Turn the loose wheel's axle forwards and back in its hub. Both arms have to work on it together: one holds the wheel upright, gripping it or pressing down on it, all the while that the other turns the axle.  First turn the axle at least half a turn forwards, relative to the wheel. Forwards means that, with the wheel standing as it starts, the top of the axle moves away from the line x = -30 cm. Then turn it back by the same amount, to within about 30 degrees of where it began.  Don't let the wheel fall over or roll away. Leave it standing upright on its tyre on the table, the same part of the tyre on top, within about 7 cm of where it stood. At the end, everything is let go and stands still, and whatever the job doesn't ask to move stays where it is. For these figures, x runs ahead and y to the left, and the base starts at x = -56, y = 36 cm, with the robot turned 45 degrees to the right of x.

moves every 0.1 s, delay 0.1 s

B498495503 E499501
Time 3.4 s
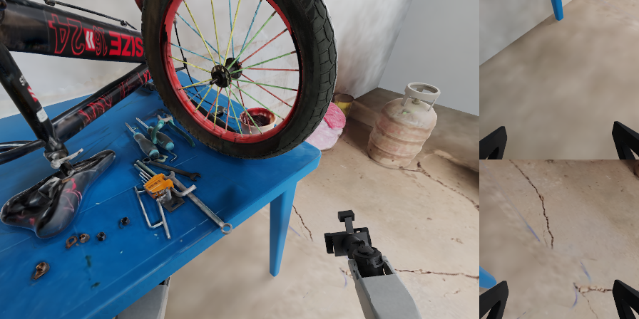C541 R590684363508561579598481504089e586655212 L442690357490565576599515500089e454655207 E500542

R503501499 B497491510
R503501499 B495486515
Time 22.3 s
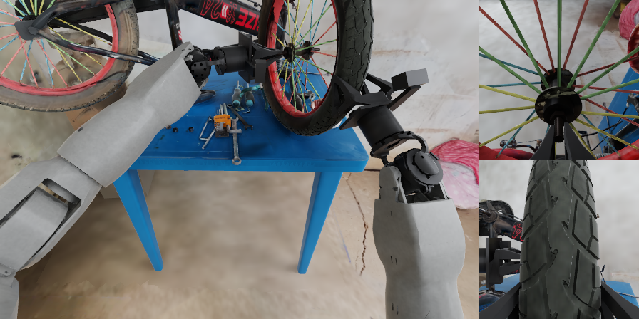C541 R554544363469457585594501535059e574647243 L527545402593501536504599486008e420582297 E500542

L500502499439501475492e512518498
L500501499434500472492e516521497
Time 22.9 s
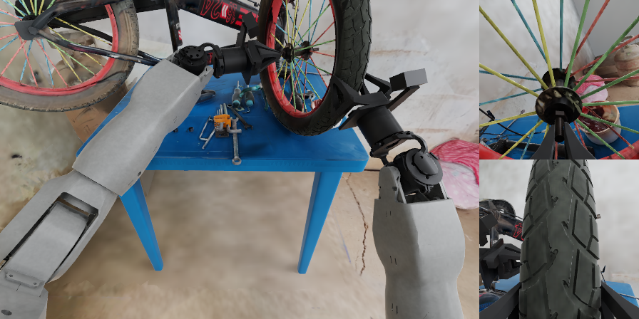C541 R554544363468457584594500535059e574647243 L526546401594501534533525409008e428592296 E500542

L502502502470498488492
L501503504487498495492
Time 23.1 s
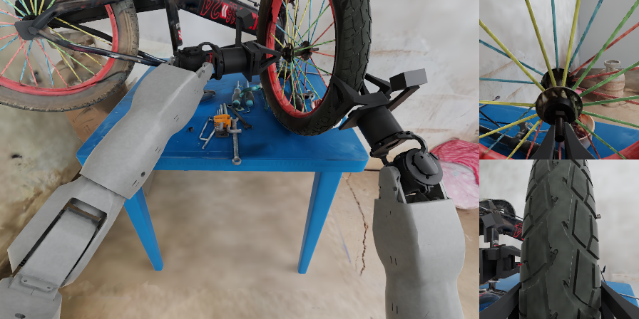C541 R554544363468457584593500536059e574647243 L527546401594500534534499406008e431594296 E500542

L501503504498497499492
L500503504
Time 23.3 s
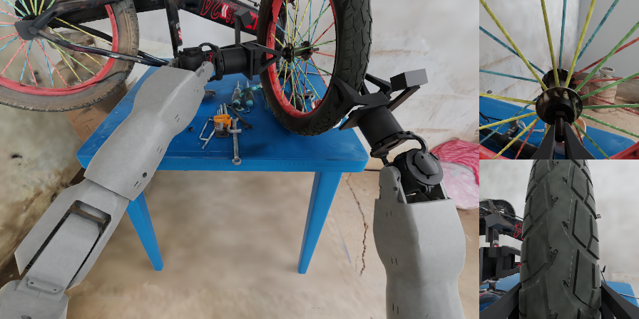C541 R554544363468457584593500536059e574647243 L527546401594500534534496406008e432595296 E500542

L500502505
L500501504
L500501504
L500501504
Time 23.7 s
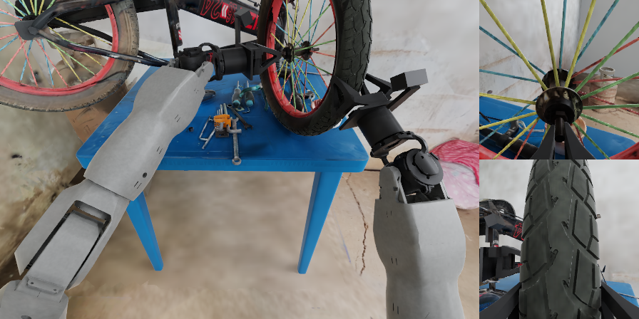C541 R554544363468457584593500536059e574647243 L527546401594500535535496406008e432595296 E500542

L499500504
L499500504
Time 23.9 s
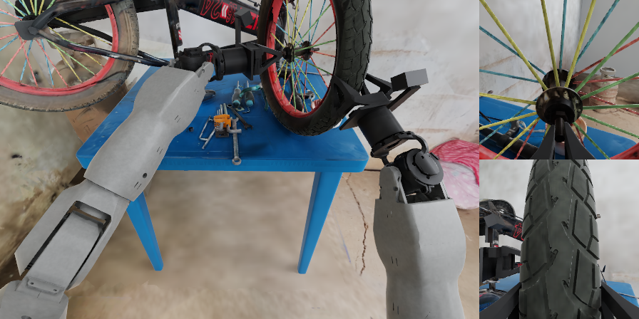C541 R554544363468457585593500536059e574647243 L527546401594500535535496406008e432595296 E500542

L499499503
L499500503
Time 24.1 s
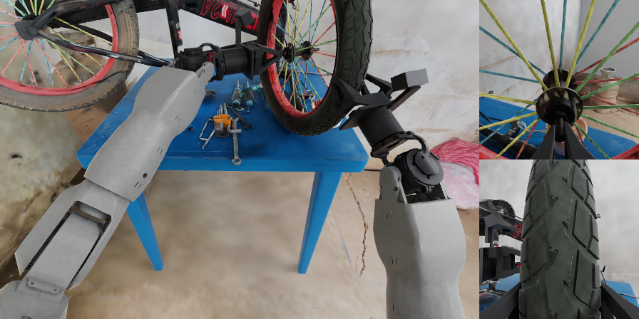C541 R554544363468457585593501536059e574647243 L527546401594500535535497406008e432595296 E500542

L499501503
L499500502
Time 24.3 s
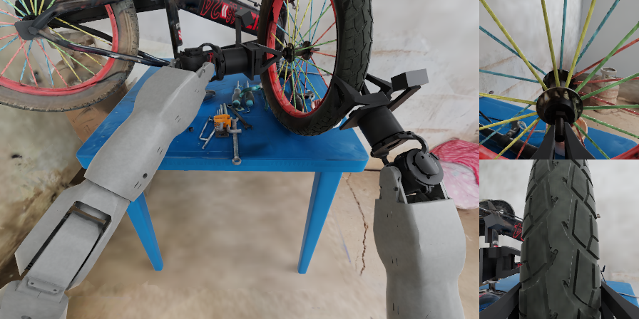C541 R554544363468457585593501535059e574647243 L527546401594500535535497406008e432595296 E500542

hold
L499500501513500505492
L499500502525500510492
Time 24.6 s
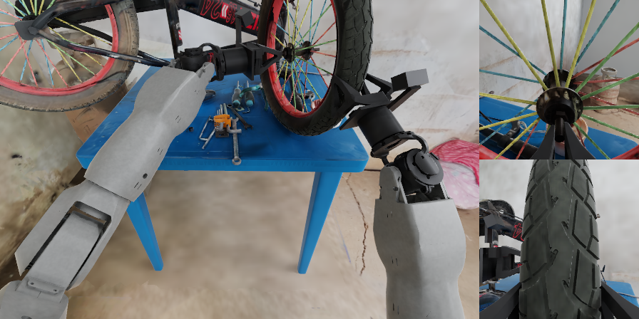C541 R554544363469457585594501535059e574647243 L527545401593498536536504407008e431595296 E500542

L499500501537500515492
L497500502545500518492
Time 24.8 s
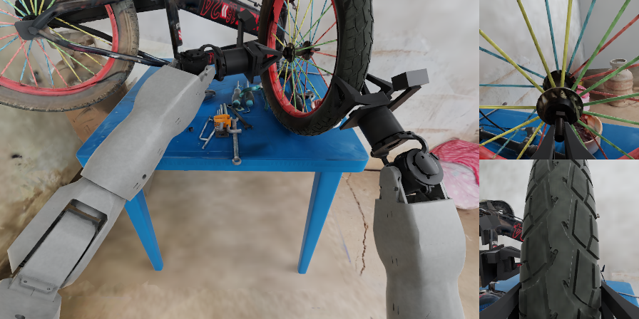C541 R554544363469457585594501535059e574647243 L527545401593498536534532412008e428593296 E500542

L497499502550499520492
L497499502550499521492
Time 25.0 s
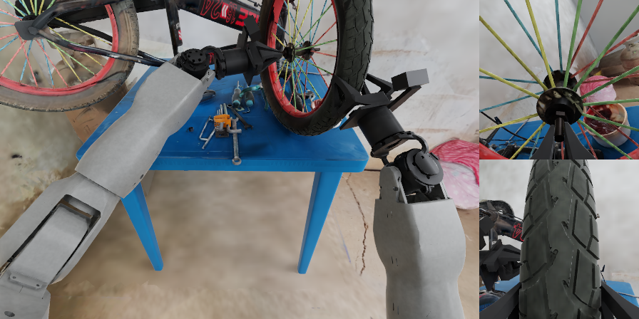C541 R554544363469457585594501535059e574647243 L527545401593498535528567431008e425590296 E500542

L497498502550499521492e493489502
L497497503545499519492e496492502
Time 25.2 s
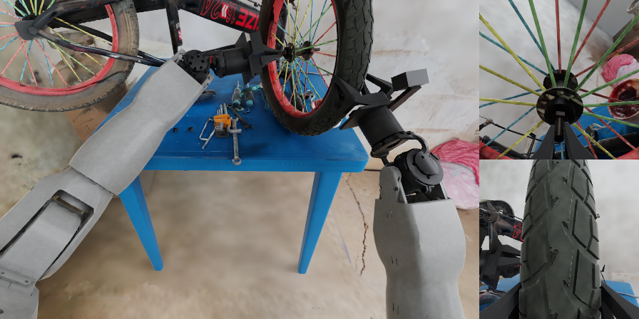C541 R554544363468457585594501535059e574647243 L527545402593498536517590460008e423588297 E500542

L499500502531500513492
L499498502535499514492
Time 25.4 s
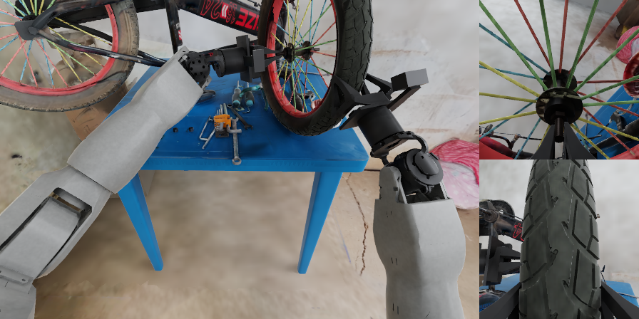C541 R554544363468457585594501535059e574647243 L527545402594498535507599485008e422586297 E500542

L498498502545498518492
L498497502555498521492
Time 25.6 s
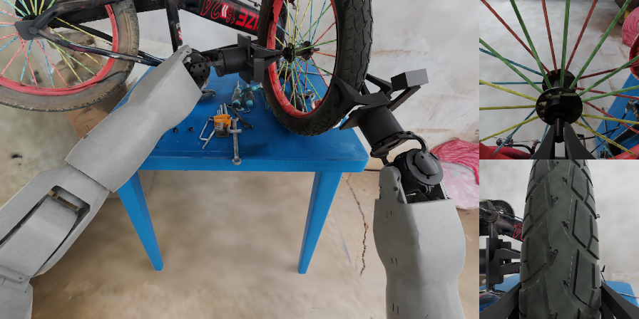C541 R554544363468457585594501535059e574647243 L527545402594498535499600509008e422585297 E500542

L498497501562498524492
L499497501570498528492e485477502
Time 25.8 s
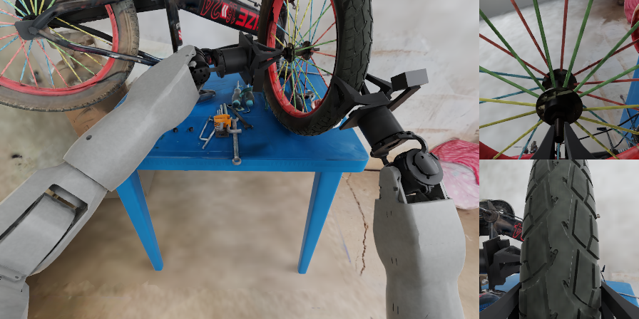C541 R554544363468457585594501535059e574647243 L527545401594498535490594532008e421584297 E500542

L499497500573498529492e483473502
L499497500565499527492e484474502
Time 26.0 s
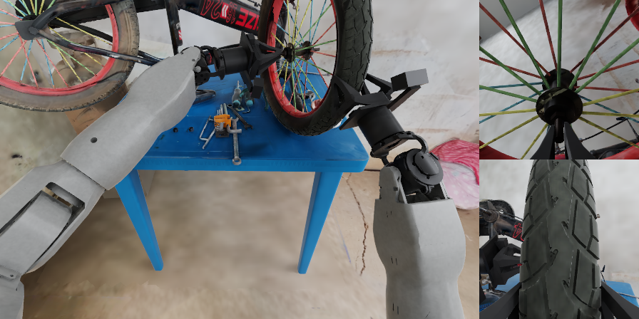C541 R554544363469457585594501535059e574647243 L527545401594497535482582554008e419582297 E500542

L499497499570499529492e484472502
L499498499558499525492e486476502
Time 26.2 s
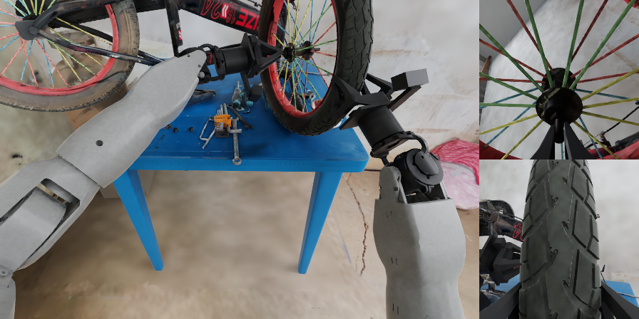C541 R554544363469457585594501535059e574647243 L527544401593497535474563573008e417580297 E500542

L499498498565499527492e486474501
L498497498566499527492e486474501
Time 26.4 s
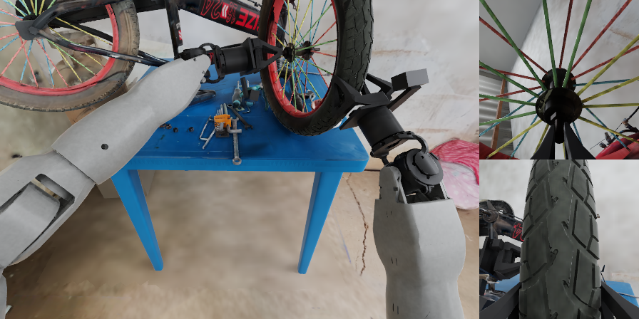C541 R554544363469457585594501535059e574647243 L527544401594498535468535588008e416577297 E500542

L497497500565498526492e487475500
L497498501553498521492e488477500
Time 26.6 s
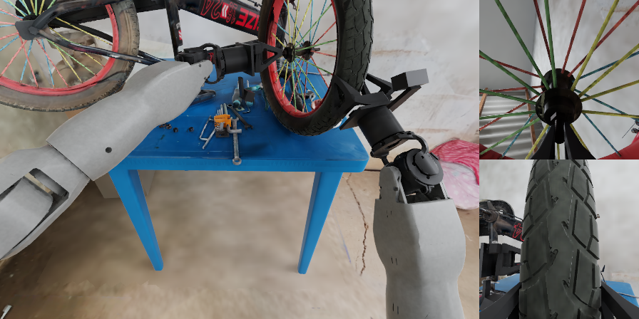C541 R554544363468457585594501535059e574647243 L527544401594498535465498594008e414573297 E500542

L497497501540498516492e490479500
L497496502518498507492
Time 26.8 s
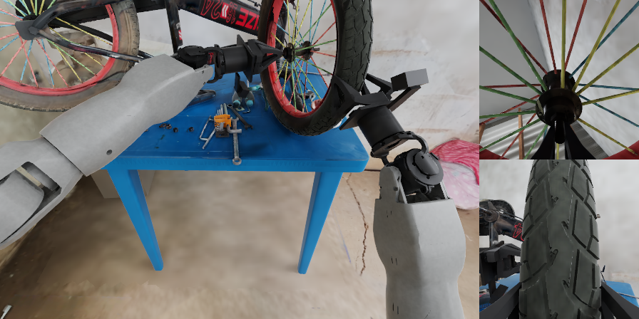C541 R554544363468457585594500535059e574647243 L527545401594501535468464588008e412569298 E500542

L498493503505498500492
L498495503501498498492
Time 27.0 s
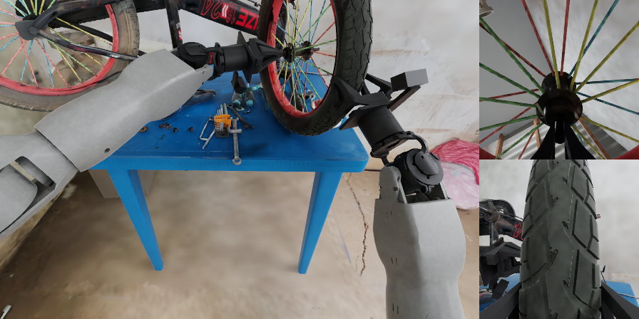C541 R554544363468457585594500535059e574647243 L527545401594502535469461587008e412568298 E500542

L498496503501498498492
L498496503
L498495503501498498492
L499495502
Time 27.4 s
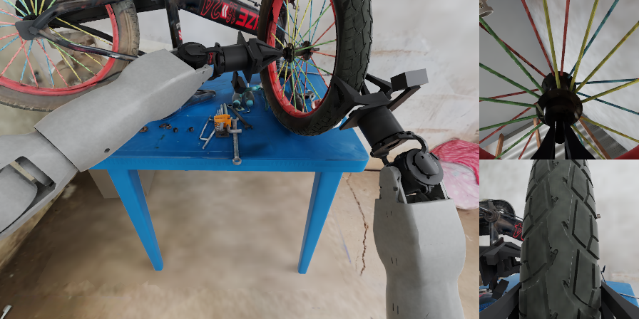C541 R554544363468457585594500535059e574647243 L527545401594502535468461587008e412568298 E500542

L499496502
L499497502
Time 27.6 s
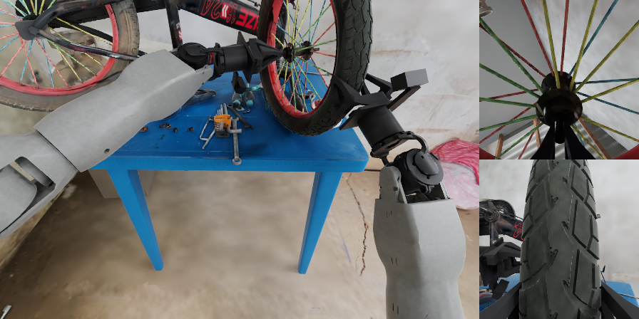C541 R554544363468457585594500535059e574647243 L527545401594501535468461586008e411568298 E500542

L499498502
L499498502
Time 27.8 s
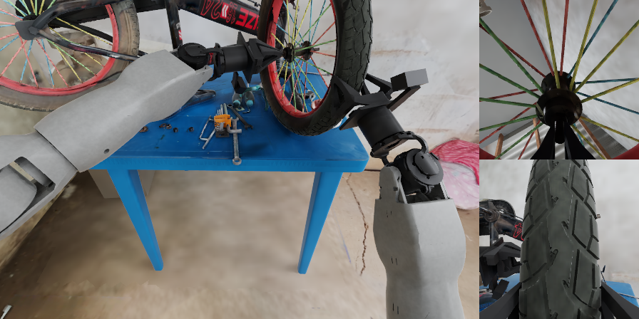C541 R554544363468457585594500535059e574647243 L527545401594501535468461586008e411568297 E500542

L499498502
L499498502
L499499502
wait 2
L499499501500500500527
L499499500500500500526
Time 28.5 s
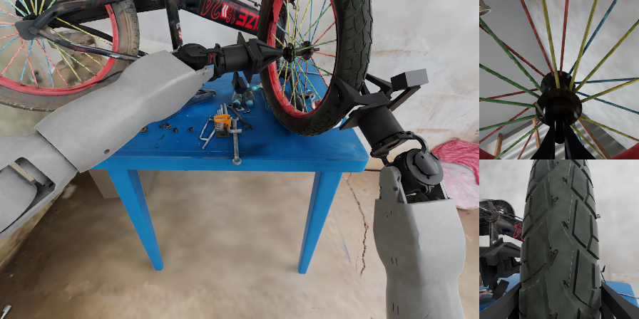C541 R554544363468457585594501535059e574647243 L527544401593500536466461586013e411568297 E500542

L500501498500501501521
L502504497
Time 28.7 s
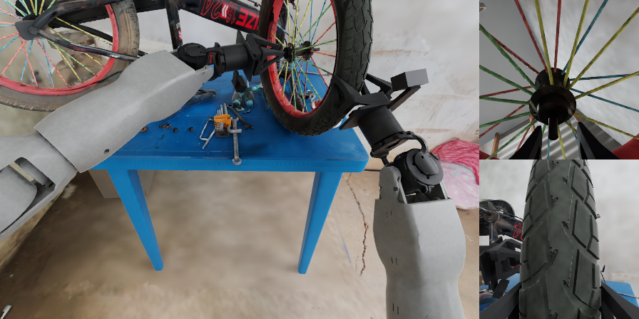C541 R554544363468457585594501535059e574647243 L527543401593499537466461586032e411568297 E500542

L501503498
L501502499
